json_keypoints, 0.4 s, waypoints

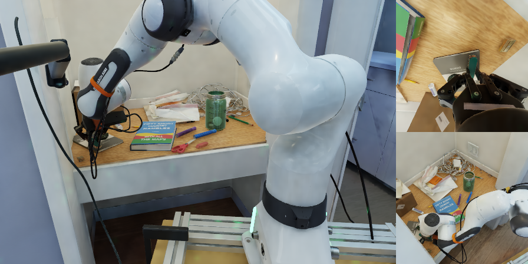R 466 651 28, 24 24 -94, -72 69 0, 23. Camera -465 144 482, 92 9 -39, 10 -99 0
{"arm": {"points": [437.3, 622.2, 141.1, 481.5, 636.7, 28.4, 450.7, 666.2, 28.2]}}

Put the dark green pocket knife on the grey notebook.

{"arm": {"points": [437.6, 620.4, 142.7, 473.8, 642.4, 30.0, 459.4, 656.4, 29.9]}}
